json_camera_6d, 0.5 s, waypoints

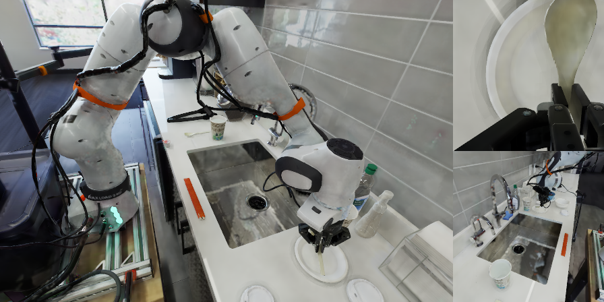R 266 276 638, 8 83 56, 98 4 -19, 10. Camera 628, 6 -82 -56
{"arm": {"position": [0.266, 0.276, 0.638], "rotation": [0.178, -0.564, 0.806, 0.981, 0.038, -0.190], "gripper": 0.010}}

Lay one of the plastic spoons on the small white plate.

{"arm": {"position": [0.273, 0.292, 0.647], "rotation": [0.170, -0.565, 0.807, 0.981, 0.015, -0.196], "gripper": 0.000}}
